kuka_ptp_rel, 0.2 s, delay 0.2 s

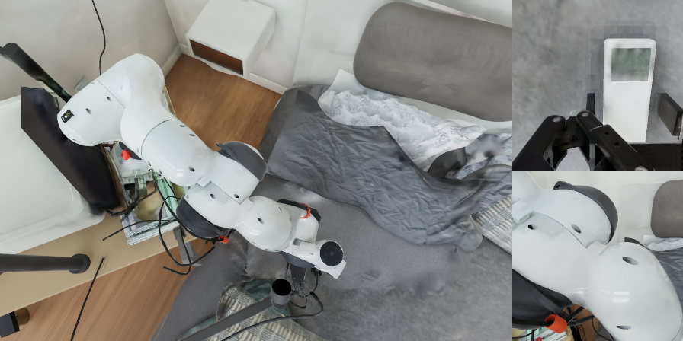R joints -64 77 10 -81 -24 156 -27, 371 -504 16, 0 0 -100, 19 98 0, 62. Camera 167 -456 1215, 11 28 -95, 93 -37 0

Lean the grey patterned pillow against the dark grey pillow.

PTP_REL {A1 2.41, A2 -6.18, A3 -3.21, A4 -7.05, A5 -1.47, A6 3.29, A7 5.33}
GRIP(61.8)
